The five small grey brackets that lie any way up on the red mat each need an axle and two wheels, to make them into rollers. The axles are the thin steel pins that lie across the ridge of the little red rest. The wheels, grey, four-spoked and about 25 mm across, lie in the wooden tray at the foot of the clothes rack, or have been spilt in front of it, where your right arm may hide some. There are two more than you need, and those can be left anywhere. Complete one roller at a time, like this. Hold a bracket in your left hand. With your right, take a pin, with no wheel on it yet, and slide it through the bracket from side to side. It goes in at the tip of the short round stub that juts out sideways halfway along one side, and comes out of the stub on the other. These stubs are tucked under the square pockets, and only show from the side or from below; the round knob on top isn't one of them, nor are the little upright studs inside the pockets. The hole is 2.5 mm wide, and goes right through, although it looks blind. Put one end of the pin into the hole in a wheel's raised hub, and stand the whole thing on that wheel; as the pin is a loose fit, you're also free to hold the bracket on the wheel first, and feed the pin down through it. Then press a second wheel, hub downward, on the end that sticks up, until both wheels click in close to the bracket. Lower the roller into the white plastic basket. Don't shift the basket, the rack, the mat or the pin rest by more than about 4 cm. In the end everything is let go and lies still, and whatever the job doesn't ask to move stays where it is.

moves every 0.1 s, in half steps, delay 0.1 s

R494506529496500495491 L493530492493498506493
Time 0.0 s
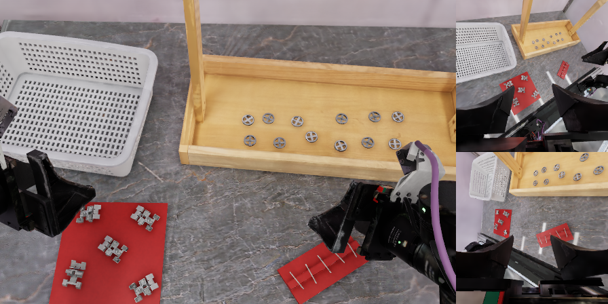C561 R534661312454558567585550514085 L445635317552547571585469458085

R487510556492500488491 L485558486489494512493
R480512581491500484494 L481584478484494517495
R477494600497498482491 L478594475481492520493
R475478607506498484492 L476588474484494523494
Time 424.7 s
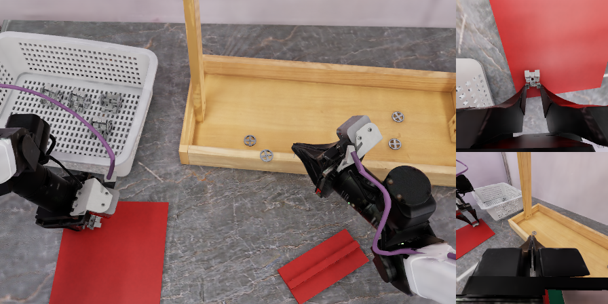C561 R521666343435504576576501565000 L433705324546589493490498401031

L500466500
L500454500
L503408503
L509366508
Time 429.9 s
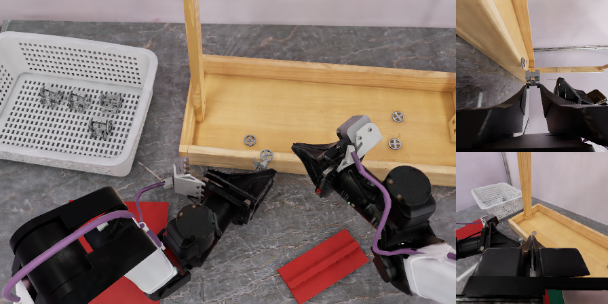C561 R521666343435504576576501565000 L512687344553511584507401509031

L506464536513490486490
L505462530513492488490
L503458524513492488490
L502452520513492488490
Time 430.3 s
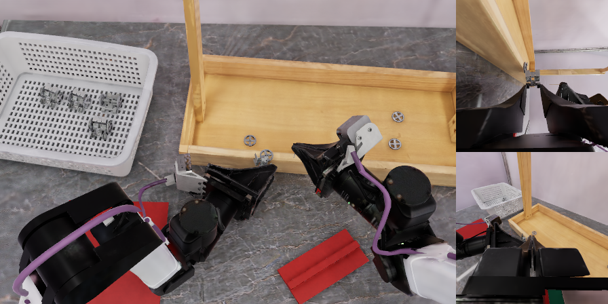C561 R521666343435504576576501565000 L512689346551511585507401509031

L502450520513492488490
L502450520513492488490
L503452518513492488490
L503454516513492488490
L500466513510494491490
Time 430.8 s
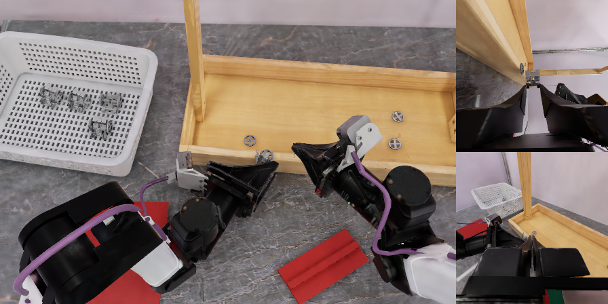C561 R521666343435504576576501565000 L513686347551508586504400507031

L496480507505496496490
L497494503
hold
hold
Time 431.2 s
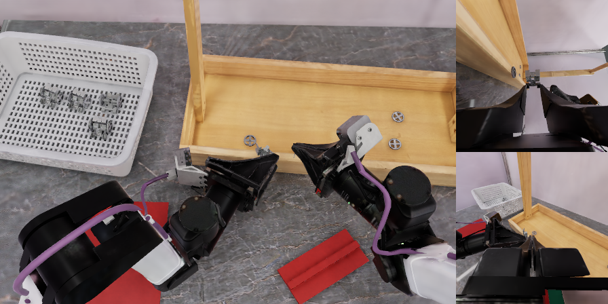C561 R521666343435504576576501565000 L513683349549504587500400504031

hold
hold
L502506508500500500490
L504510513502498499490
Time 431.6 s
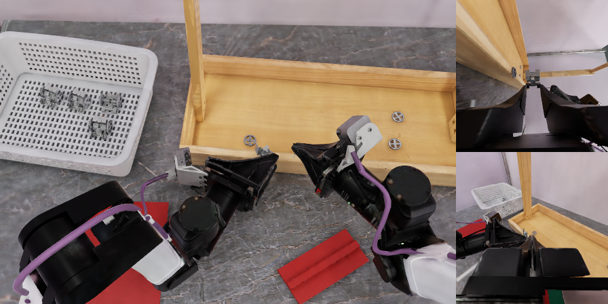C561 R521666343435504576576501565000 L512683349549504587501400504031

L507514517
L508518512
L505526509
L504526507
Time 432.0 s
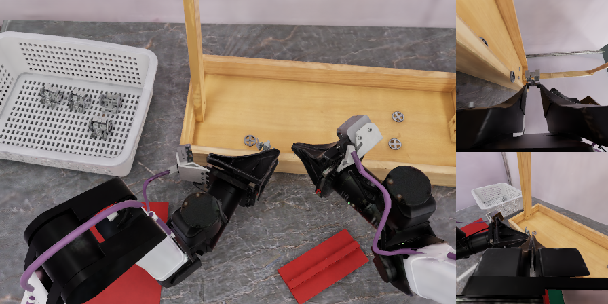C561 R521666343435504576576501565000 L513683351548502588500400502031

L505526509
L504530505
L503530503
L504524499
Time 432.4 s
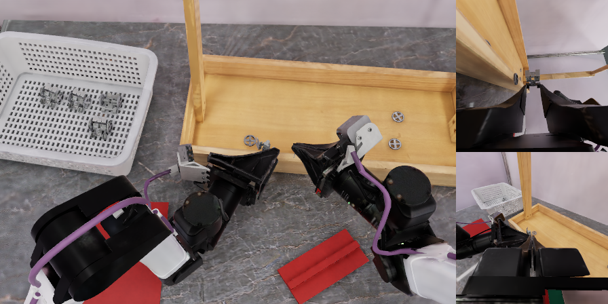C561 R521666343435504576576501565000 L513685352548502588500400502031

L504518499
L504514499
L504512499
L504514499
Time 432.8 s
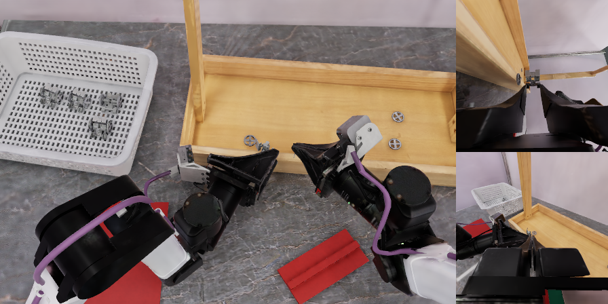C561 R521666343435504576576501565000 L513686352547502588500400502031

L503514497
L501510498
L502504499
hold
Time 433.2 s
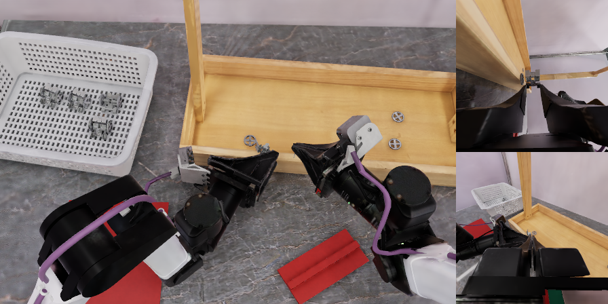C561 R521666343435504576576501565000 L513687352547503588501400503031

hold
hold
L501500498
L503502495
L503502495
L503502495
L503502495
L503502495
L503502495
L501502498
hold
L501502498
L503504495
L501502496
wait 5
L501502496
L503500495
L501500496
hold
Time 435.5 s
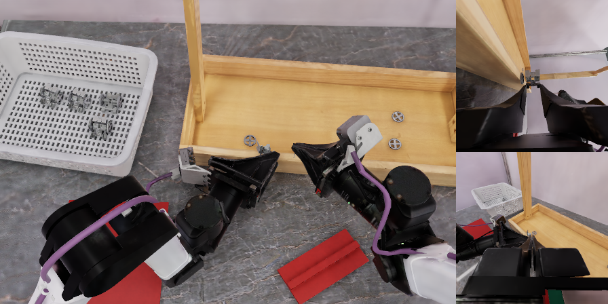C561 R521666343435504576576501565000 L514688352548502588500400503031

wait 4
L496500501
L494500502
L495500504
L497498503
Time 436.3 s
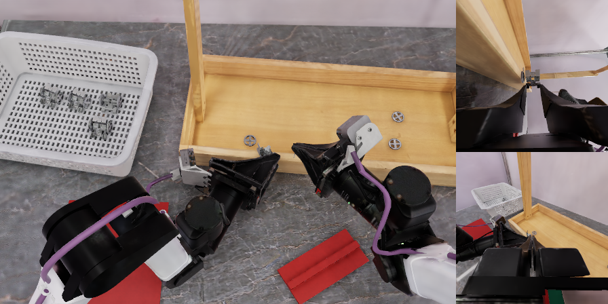C561 R521666343435504576576501565000 L514688351548503588501400503031

L499496502
hold
L499496502
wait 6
L499496502
L497494505
L497494505
L497494505
L497494505
L497494505
L499494504
L501494502
L502494499
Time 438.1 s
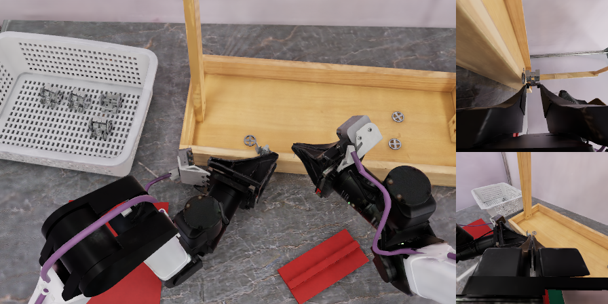C561 R521666343435504576576501565000 L513688352548503588501400503031

L502494499
L502496499
L502496499
hold
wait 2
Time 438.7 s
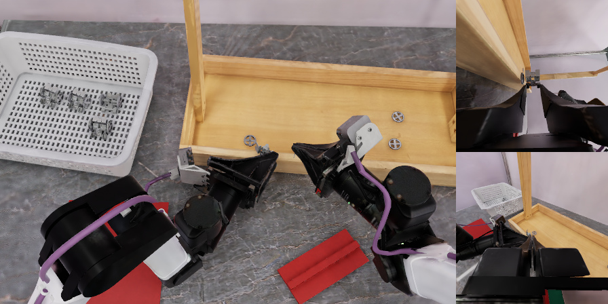C561 R521666343435504576576501565000 L513688352548503588500400503031

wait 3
R484500515
R467500530
R467498530
R462492534
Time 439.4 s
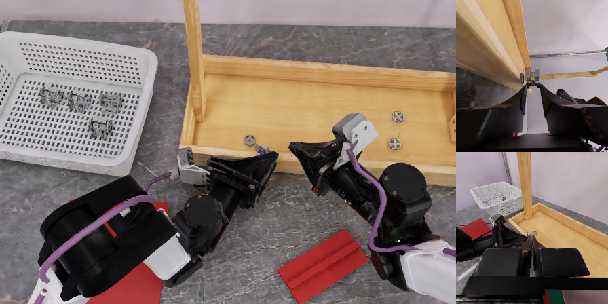C561 R519667345434506575575501566000 L513688352548503588501400503031

R468488532
R466488535
R470496532
R476500526
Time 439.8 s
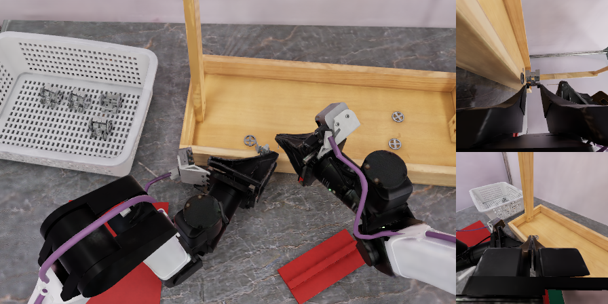C561 R514667349434506575575501566000 L513688352548503588501400503031

R479500521
R482494518507502502500
R483490513507502504500
R487490512509502504500
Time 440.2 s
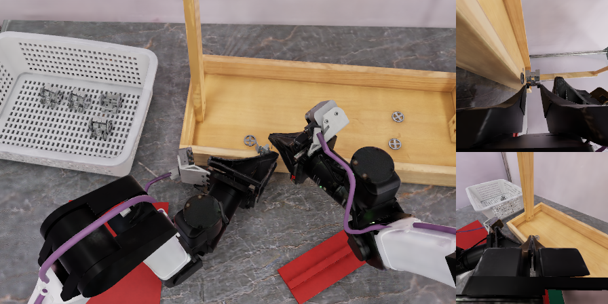C561 R512671351434508575575502566000 L513688352548503588501400503031

R486494510509502504500
R486494510507500504500
R488492510507500502500
R490486507507500502500
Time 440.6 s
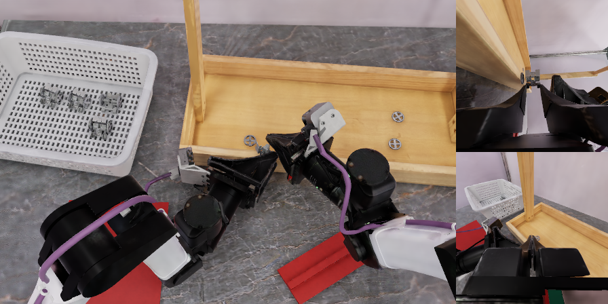C561 R511672351434507575575502566000 L513688352548503588501400503031

R492482507507500502500
R492480507507500502500
R492482507507500502500
R492482507507500502500
R492482507507500502500
R491486505507500502500
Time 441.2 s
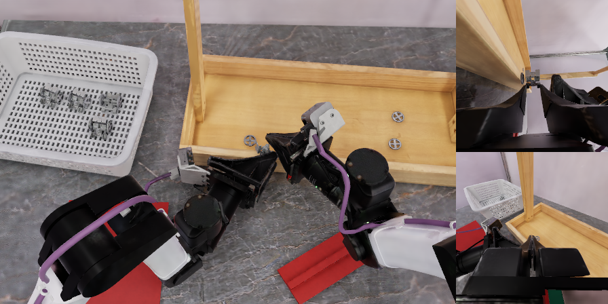C561 R511672352435507575576502565000 L513688352548503588501400503031

R493486504507500502500
R494486502505500503500
R496488501
R498490501
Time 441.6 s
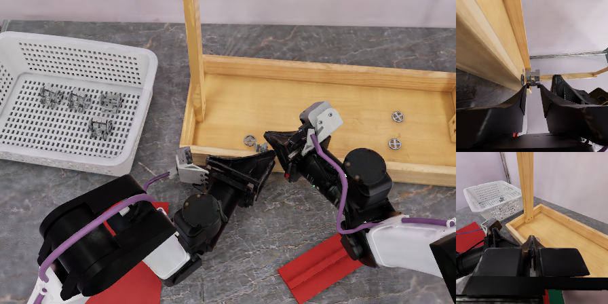C561 R510672352435506576576501565000 L512688353547503588500400503031

R498492501
R498492501
R500494500
R503510497
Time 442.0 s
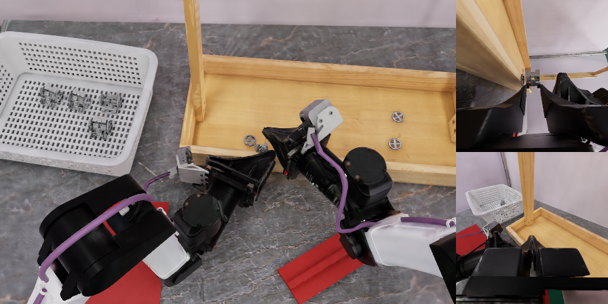C561 R509669353435502576576500565000 L512688353547503588500400503031

R507518494493500498500
R507518494493500498500
R507518494493500498500
R507518496493500498500
R507518496493500496500
R505518494495500497500
R505516494495500497500
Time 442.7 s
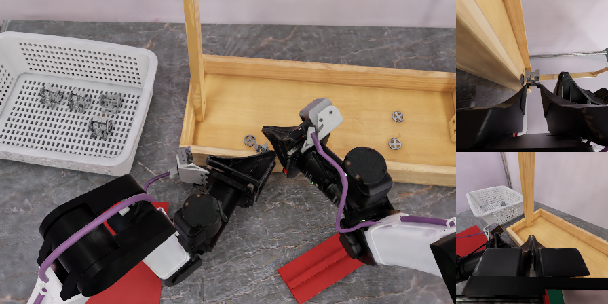C561 R509669353435502576576500565000 L513688353548503588500400503031

R503510495
R502504499
hold
hold
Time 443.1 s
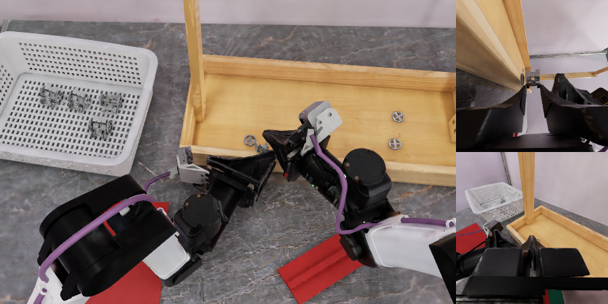C561 R510670352435504576576501565000 L513688353548503588500400503031

hold
R502500501
R505502503500502500500
R505502503
R506502505
R505502503
R506502505
R506502505
R505502503
R505502503
R505502503
R503500503
R503500503
hold
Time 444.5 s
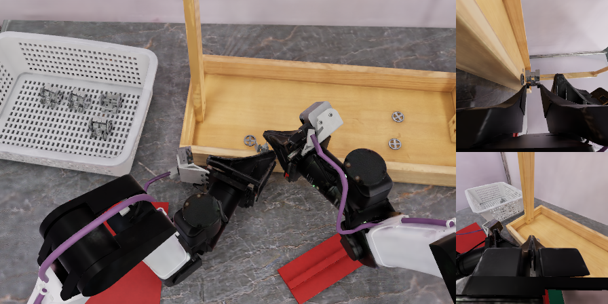C561 R510671352435504576576501565000 L513687353548503588500400503031

hold
R501502502
R501504504
R501504502
R501502502
R499500502
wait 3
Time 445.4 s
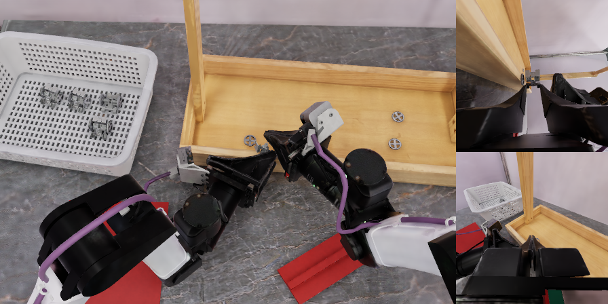C561 R510671352435504576576501565000 L513688353548503588501400503031

hold
hold
hold
R500502500498500499500
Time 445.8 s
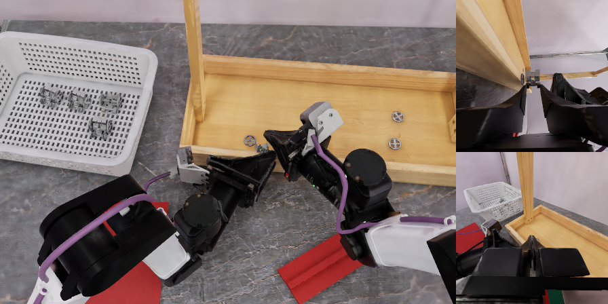C561 R510671353435504576576501565000 L513688353548503588501400503031

R500504500
R500508500
R500510500
R500510500
R500510500
R500506500
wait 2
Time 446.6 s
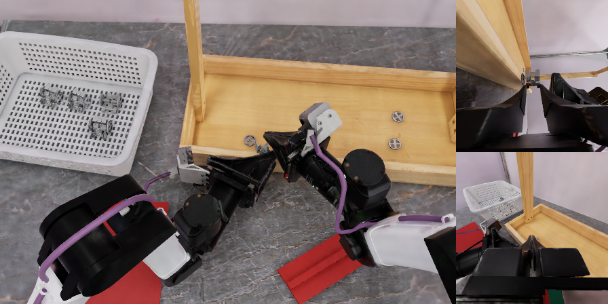C561 R510673353435505576576501565000 L513688352548503588501400503031

hold
R500504500498500499500
R500506500
R500508500
R500510500495500497500
R500512500
R500514500
R500514500
R500514500
R500512500
R500508500
R500508500
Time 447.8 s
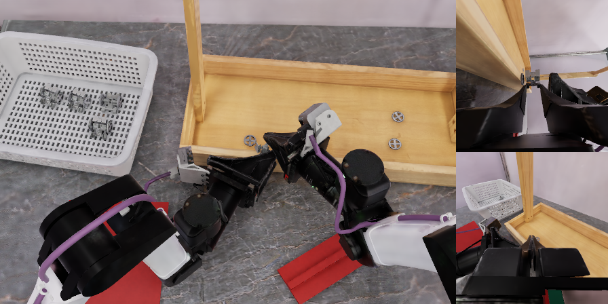C561 R510674353435506576576501565000 L513688352548503588501400503031

R500508500
R500508500
R500506500
R500504500
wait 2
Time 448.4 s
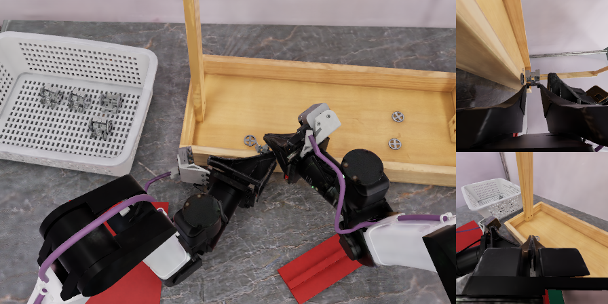C561 R510674353435507576576502565000 L513688352548503588501400503031

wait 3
R500502500
R500504500
R500506500498500499500
R500508500
R500506500
